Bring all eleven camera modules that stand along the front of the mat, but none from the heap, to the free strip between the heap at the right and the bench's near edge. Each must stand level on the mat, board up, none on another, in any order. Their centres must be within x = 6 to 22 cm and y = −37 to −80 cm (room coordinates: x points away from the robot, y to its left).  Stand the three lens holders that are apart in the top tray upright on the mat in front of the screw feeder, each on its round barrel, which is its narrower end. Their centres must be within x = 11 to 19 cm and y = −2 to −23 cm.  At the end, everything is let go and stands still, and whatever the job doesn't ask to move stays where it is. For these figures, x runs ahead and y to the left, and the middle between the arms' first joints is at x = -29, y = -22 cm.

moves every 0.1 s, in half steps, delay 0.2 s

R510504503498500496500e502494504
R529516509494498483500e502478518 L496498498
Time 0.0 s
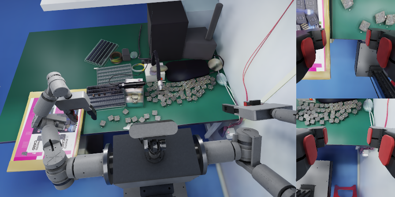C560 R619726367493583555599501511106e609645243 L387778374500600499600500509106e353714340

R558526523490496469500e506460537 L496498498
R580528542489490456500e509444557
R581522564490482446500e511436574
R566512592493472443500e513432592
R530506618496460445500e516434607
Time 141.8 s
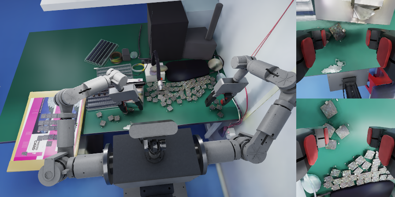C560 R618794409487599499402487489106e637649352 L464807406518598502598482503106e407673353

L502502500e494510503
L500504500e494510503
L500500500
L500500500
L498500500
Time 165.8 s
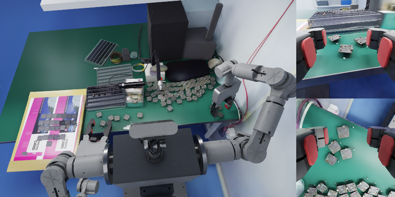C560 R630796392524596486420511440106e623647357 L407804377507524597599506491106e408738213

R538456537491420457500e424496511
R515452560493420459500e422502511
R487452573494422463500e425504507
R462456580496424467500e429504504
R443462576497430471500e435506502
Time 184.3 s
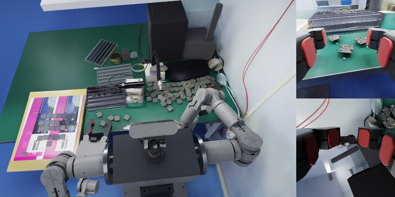C560 R615767430555505583460589521016e570707371 L407804377507524597599506491106e408738213

R554540466479492459495e498564482
R559542461475490455495e501570478
R561538459474488451495e503576472
R561536459472486446495e506580466
R557530460472484444495e507584459
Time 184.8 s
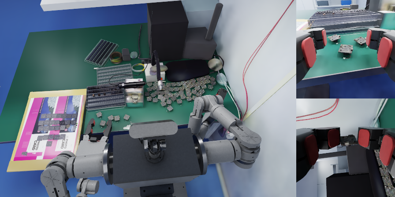C560 R630777420549502587497600500016e570724366 L407804377507524597599506491106e408738213

R551526464472482444495e510584453
R544522467473478442495e512584445
R533518474473474440495e513582437
R521518476473472440495e516578431
R508516483477468443495e519574426
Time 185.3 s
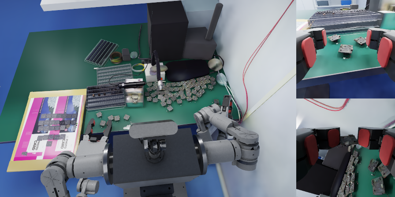C560 R642784412533502594551584480016e573745353 L407804377507524597599506491106e408738213

R494516485478466445495e521568422
R480520486478464447495e521560420
R465520490482462450495e522554418
R453524490485460454495e524546416
R443530487485460460495e524540416
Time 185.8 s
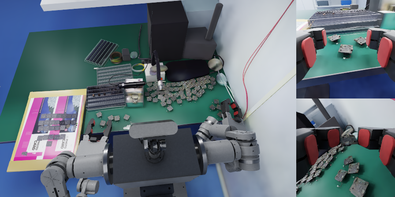C560 R639788408504512599590543491016e578763332 L407804377507524597599506491106e408738213

R433532484486460464495e523532420
R426534481490460469495e525526424
R424532479493460473495e524520430
R427532473495464477495e524516436
R429530472494468481496e519510440
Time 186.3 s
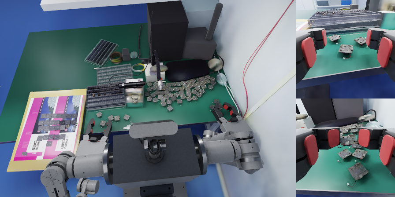C560 R620797403471526592596511527016e585771311 L407804377507524597599506491106e408738213

R437526470495472487496e516508448
R443522473497476490496e517504458
R452520476497480492496e512502467
R466514482498486496496e511502477
R481508490498492498496e506500487
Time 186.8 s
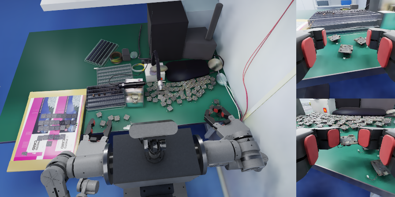C560 R605802397455533583588502547016e588773300 L407804377507524597599506491106e408738213

R494502497e504500496
hold
hold
hold
hold
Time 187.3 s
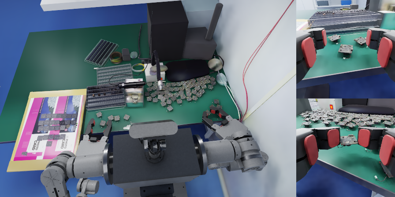C560 R603803396453534581587501550016e587773298 L407804377507524597599506491106e408738213

R493498509500506500496
R486498518500512500496
R488498515502508502496
R486500514502508502496
R486500518500512500496
R481500522500514500496e432474532
R481500522500514500496e435470537
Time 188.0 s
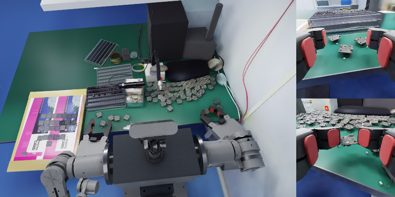C560 R600803400460533585591502542015e577769303 L407804377507524597599506491106e408738213

R482502520500512500496
R481502522502512502496
R477502523502512502496
R481498528502514500496e474438616
R484500518500510502496e487454577
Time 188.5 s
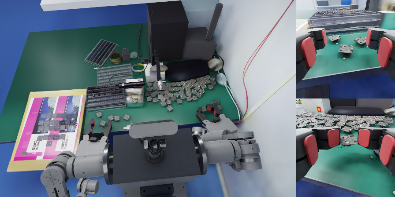C560 R596804406472533590596500530015e564760322 L407804377507524597599506491106e408738213

R486504518500508502496
R486512518500510500496
R484514518502512500496e491452555
R486508514502510500496
R493514511500506500496
